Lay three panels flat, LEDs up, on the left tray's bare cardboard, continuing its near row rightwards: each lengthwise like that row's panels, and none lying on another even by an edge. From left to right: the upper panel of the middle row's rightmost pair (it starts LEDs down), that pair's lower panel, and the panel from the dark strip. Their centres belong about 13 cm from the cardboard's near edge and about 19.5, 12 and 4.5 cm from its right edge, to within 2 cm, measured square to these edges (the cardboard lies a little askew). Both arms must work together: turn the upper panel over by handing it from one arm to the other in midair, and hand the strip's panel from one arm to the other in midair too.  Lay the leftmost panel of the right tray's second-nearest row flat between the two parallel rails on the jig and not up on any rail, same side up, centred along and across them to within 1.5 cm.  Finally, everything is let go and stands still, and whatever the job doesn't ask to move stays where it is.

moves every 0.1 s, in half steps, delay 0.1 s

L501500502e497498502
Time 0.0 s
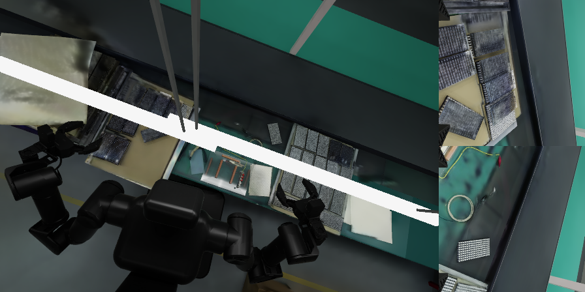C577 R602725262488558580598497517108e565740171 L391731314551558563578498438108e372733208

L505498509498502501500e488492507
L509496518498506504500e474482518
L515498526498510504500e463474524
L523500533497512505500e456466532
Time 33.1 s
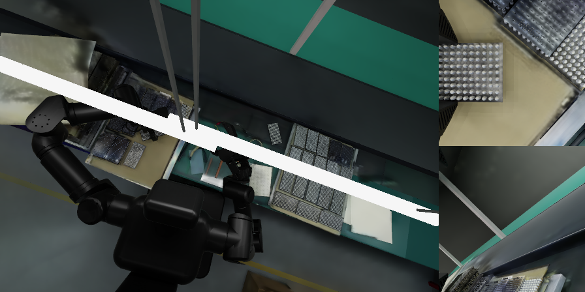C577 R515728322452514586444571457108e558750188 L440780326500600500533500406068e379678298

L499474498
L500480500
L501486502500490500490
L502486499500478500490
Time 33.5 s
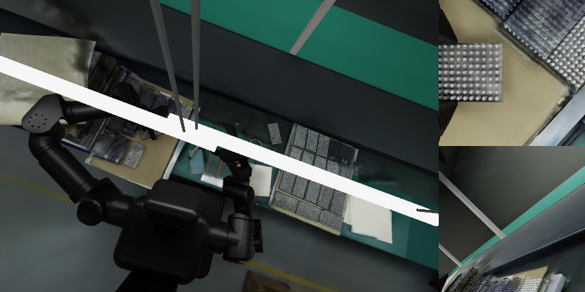C577 R515728322452514586444571457108e558750188 L440777325500600500535500407068e379674297

L499482506500472500490
L499482506500472500490e499478496
L498490507502484499490e499480496
L495496507
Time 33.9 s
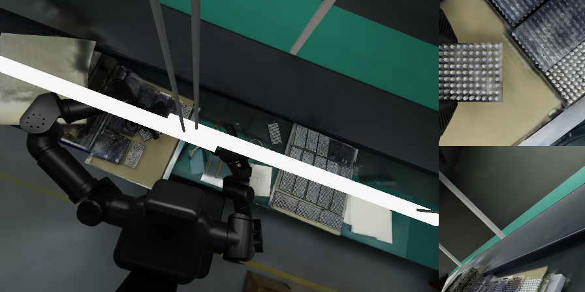C577 R515728322452514586444571457108e558750188 L440773326500600500551500414068e378673297

hold
hold
hold
L499502496e499498498
L494504492504496499490e488498491
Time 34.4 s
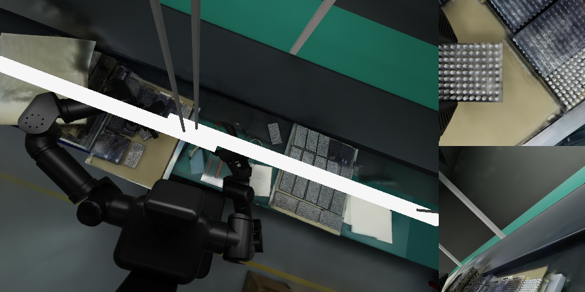C577 R515728322452514586444571457108e558750188 L440773326501600500551500414068e377672296

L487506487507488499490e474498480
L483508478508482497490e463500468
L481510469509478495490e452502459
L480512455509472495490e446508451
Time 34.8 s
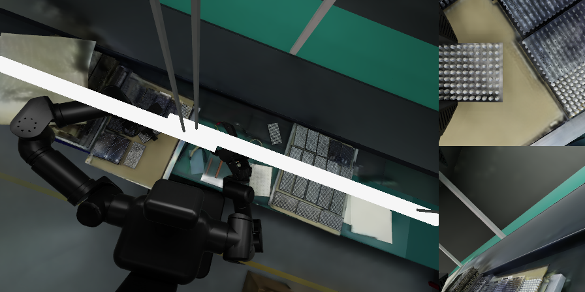C577 R515728322452514586444571457108e558750188 L437775321503600508564504423068e369672289

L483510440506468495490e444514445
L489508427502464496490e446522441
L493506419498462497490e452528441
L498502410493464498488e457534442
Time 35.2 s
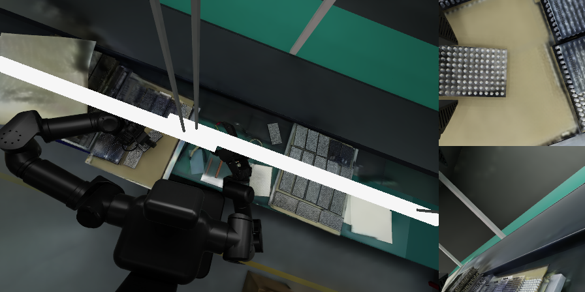C577 R515728322452514586444571457108e558750188 L434777309503599510580504441056e361676280

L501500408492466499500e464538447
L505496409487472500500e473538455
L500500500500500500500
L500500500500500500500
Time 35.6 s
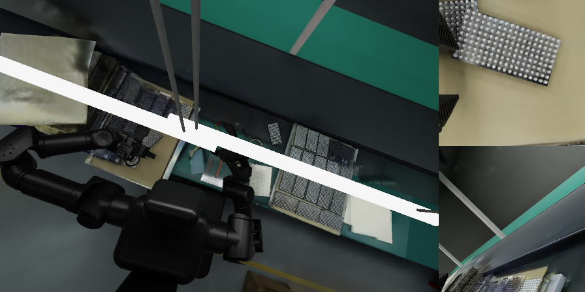C577 R515728322452514586444571457108e558750188 L435777296502600506588500453052e355682272

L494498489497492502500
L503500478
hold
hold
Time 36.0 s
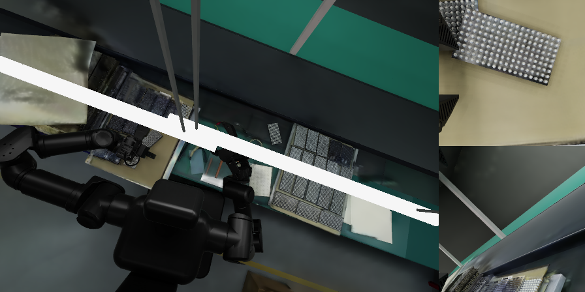C577 R515728322452514586444571457108e558750188 L434776295501600505590501456052e356681273

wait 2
L500502513498504501505
L501502524495510504505
L498500520498508504500
L496502521498508504507
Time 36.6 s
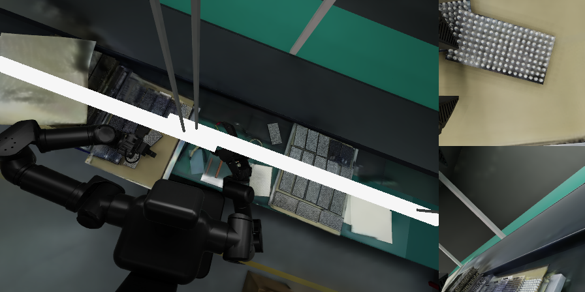C577 R515728322452514586444571457108e558750188 L434776298500600503588501452056e359675277

L500504523495510504506
L500502523498506504500
L499502518497506502507
L500502523494510502506
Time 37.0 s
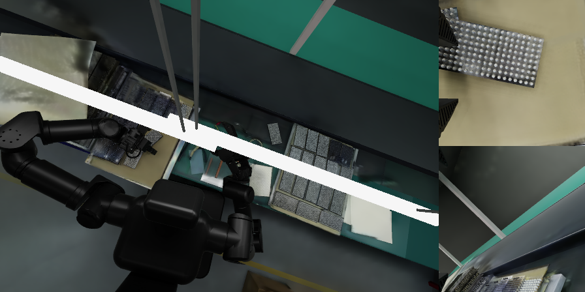C577 R515728322452514586444571457108e558750188 L434777301498600500585501447063e364670283

L499502521497506502505
L499504521498506504507
L500504523495510504506
L500502523497508502505
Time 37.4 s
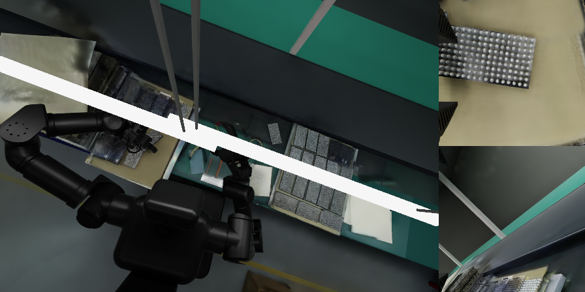C577 R515728322452514586444571457108e558750188 L434777306496600497581501441071e370666288

L499504521497508502507
L500506523495510504506
L500504520498506504500
L502508519497506502507
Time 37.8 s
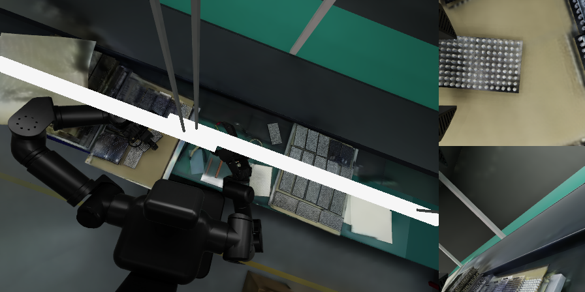C577 R515728322452514586444571457108e558750188 L434778310493600495578502437077e375664292

L500510520494510502506
L499506518497506502500
L501512514500504503505
L503520513497506502500
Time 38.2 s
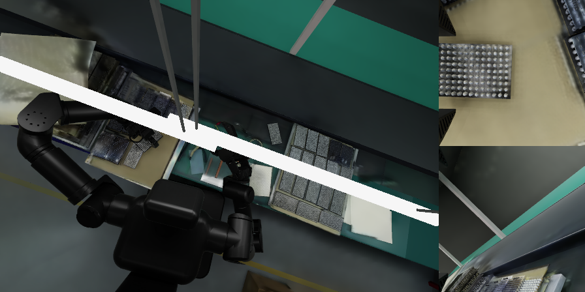C577 R515728322452514586444571457108e558750188 L434780313491599493575502434083e380664296

L502520509
L501516504
L500512500
L500508500
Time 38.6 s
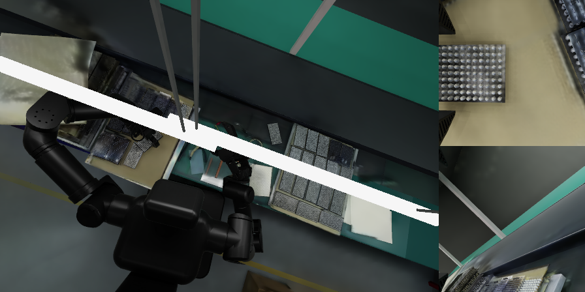C577 R515728322452514586444571457108e558750188 L434783314490599491574501432086e382665298

L502504499500500500466
L503502500500500500466
L503500500500500500473
L501500502502500499486
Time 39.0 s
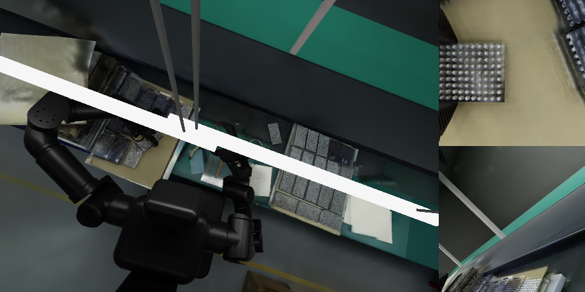C577 R515728322452514586444571457108e558750188 L434784314490599491574501432068e382666298

L501500502502500499485
L501500502500500500485
L501488502
L500476500
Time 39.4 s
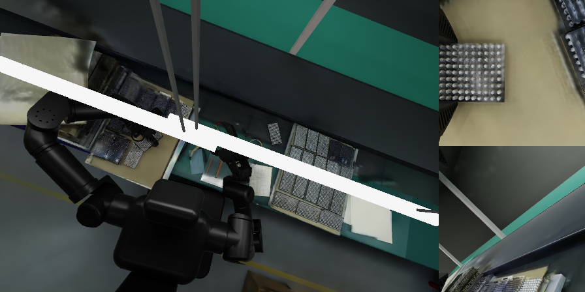C577 R515728322452514586444571457108e558750188 L434783314491599491574501432068e382665298

L500482500
L500482500
L499474498
L500480500
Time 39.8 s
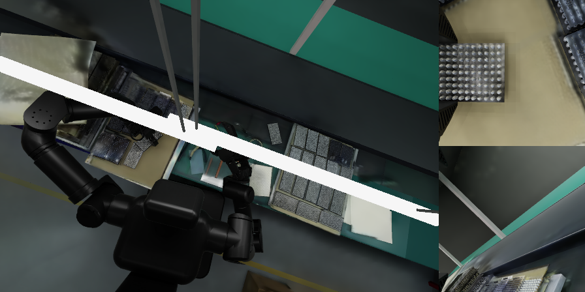C577 R515728322452514586444571457108e558750188 L434778314491599492574501432068e382663297

L499480498
L499476496
L500482500
L500482500
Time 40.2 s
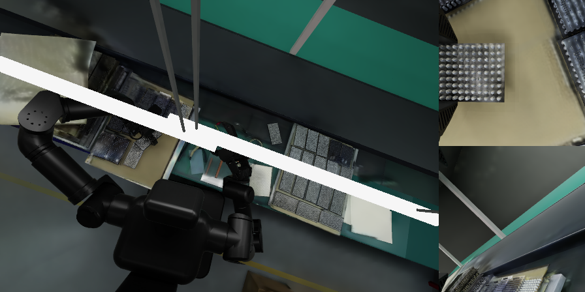C577 R515728322452514586444571457108e558750188 L435775315491599492574501432068e381661295

L499474498
L498482501
L497494500
L498500497
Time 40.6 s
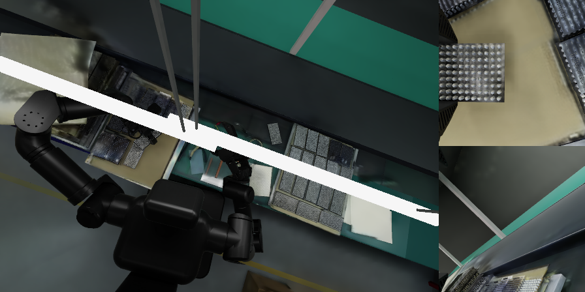C577 R515728322452514586444571457108e558750188 L435772315491599492574501432068e379660294

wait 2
L492504493502498499490e487504493
L478516482507490499490e460516475
L468528462512480499490e431534455
L473534433509474495490e412554437
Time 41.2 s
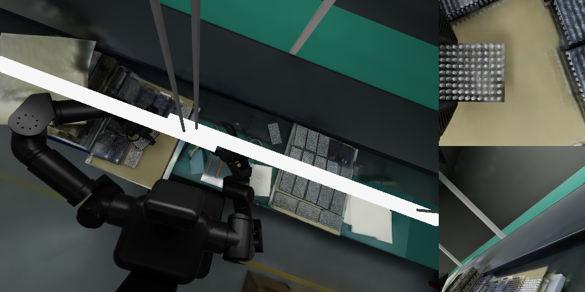C577 R515728322452514586444571457108e558750188 L430775312491600497579505439068e372664289

L491530408507470492490e410572423
L515520392505468491490e420584418
L535504392501472489490e437584422
L543494405499478488490e458574436
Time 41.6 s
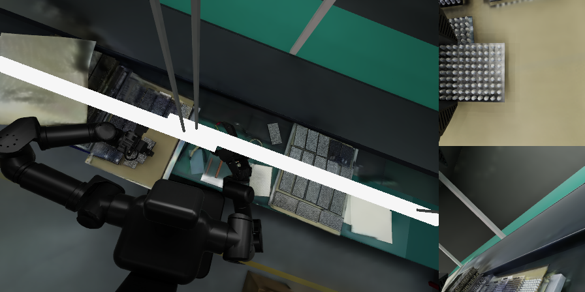C577 R515728322452514586444571457108e558750188 L431779293496600501591504458068e358677275

L532492440498486491490e479548460
L515494473499496496490e492518483
L503498495
hold
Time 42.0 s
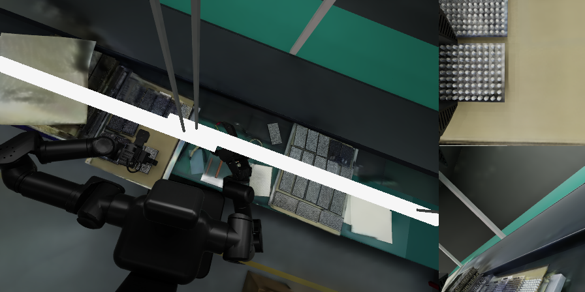C577 R515728322452514586444571457108e558750188 L435778286500600500593500463068e354685269

hold
hold
L502508499
L503516498
L502522496
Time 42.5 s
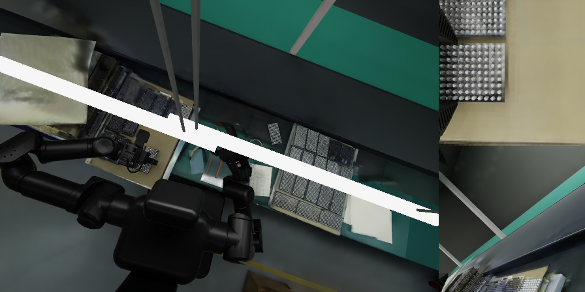C577 R515728322452514586444571457108e558750188 L435780286500600501593500464068e355683271

L500522497
L500522497
L499522498
L493516501
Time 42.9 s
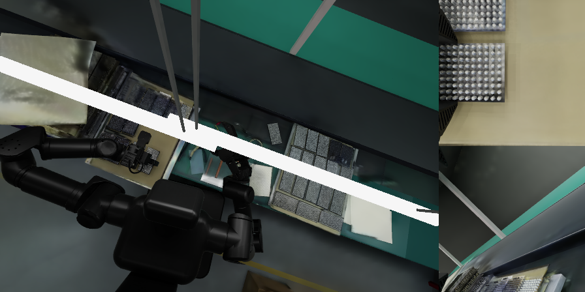C577 R515728322452514586444571457108e558750188 L435784285500600501593500463068e356682273

L488512504
L487508505
L487504505
L486502508
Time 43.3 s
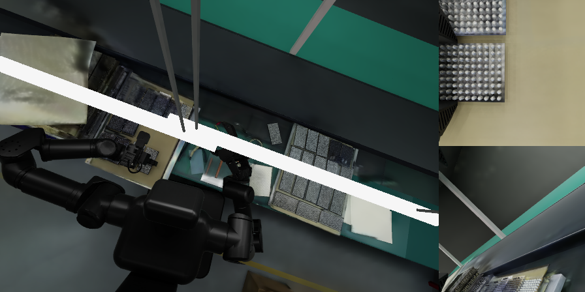C577 R515728322452514586444571457108e558750188 L433785286500600500593500463068e355684271

L485502510
L481502512
L483502511
L489502509500498500514
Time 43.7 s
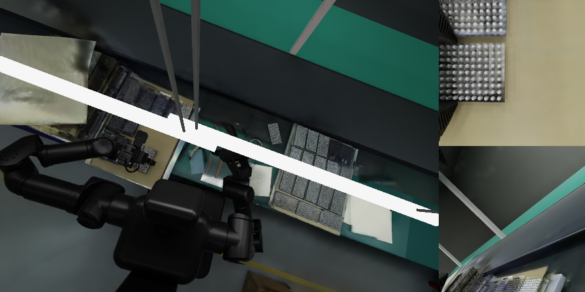C577 R515728322452514586444571457108e558750188 L430785287501600500593499463068e352691265

L495502507500498500507
L495502507501500502505
hold
hold
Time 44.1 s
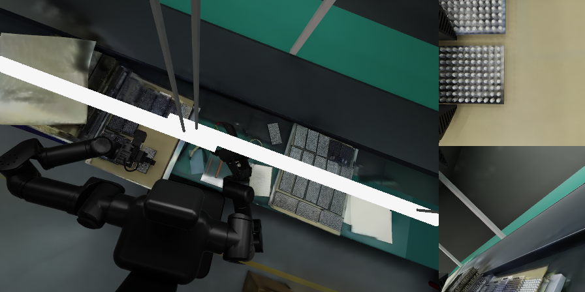C577 R515728322452514586444571457108e558750188 L430785287500600500593500463074e352694263

hold
L498490501
L498478501
L503482500
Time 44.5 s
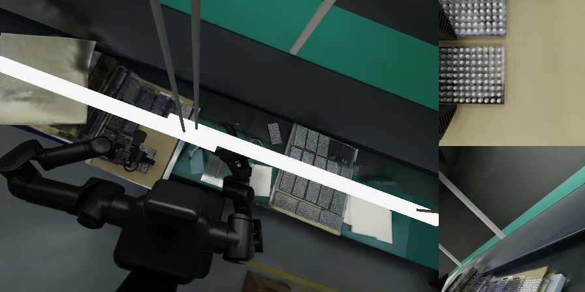C577 R515728322452514586444571457108e558750188 L429784287499600500593501463074e351695261

L504480502500500500518
L503474498499500498518
L501480502502500499514
L503482500500500497506e498494497
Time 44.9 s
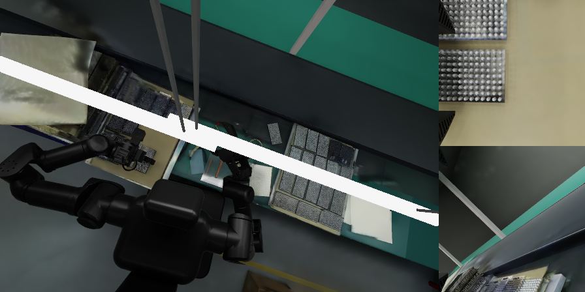C577 R515728322452514586444571457108e558750188 L429780288500600500593500464091e351697259

L503474498e498486501
L500482497
L503494498
L502498496
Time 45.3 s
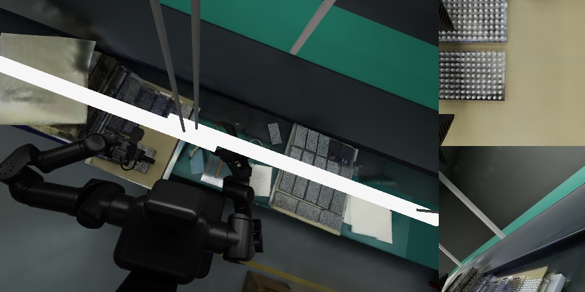C577 R515728322452514586444571457108e558750188 L429777288500600500593500463092e351697258

L502498496
L502500496
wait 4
R504502505500502497500e502500503
R513506513503504490500e511498507
R524510524510506480500e521496511
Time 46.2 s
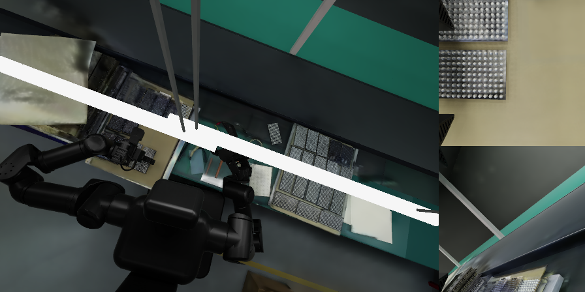C577 R517729324454515588447574460108e560749189 L429777288500600500593500463092e351697258

R536516536515506470500e532492515
R545520544518506461500e542488521
R551522552523508452500e551484526
R551522552527506443500e558478528
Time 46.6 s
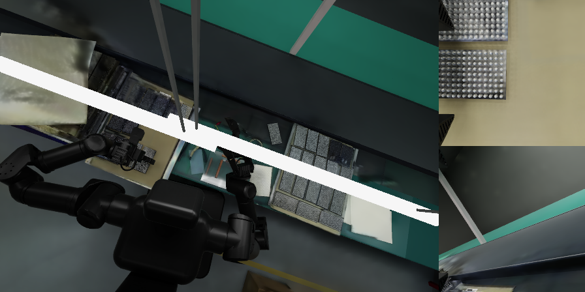C577 R526732332463514592466590473108e567747192 L429777288500600500593500463092e351697258

R549528550526500436500e562472530
R548530549529496429500e566466532
R550536545528492425500e566460532
R548550536522484422500e567454531
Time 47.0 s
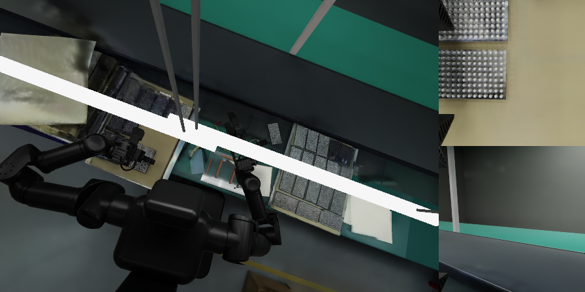C577 R537739342466511593523597496108e581739198 L429777288500600500593500463092e351697258

R556564530517480418500e566448529
R571580523513478416500e563442529
R585594512507476418500e560438524
R608606499497476421500e554436521
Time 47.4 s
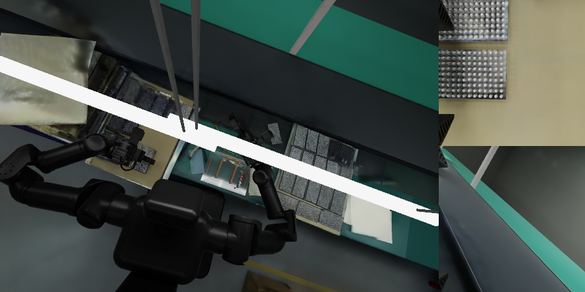C577 R551756345460526588573567513108e593727203 L429777288500600500593500463092e351697258

R633608488489478425500e549434517
R657600476483482430500e544434514
R671590465478486436500e537438509
R679572456476490443500e531442507
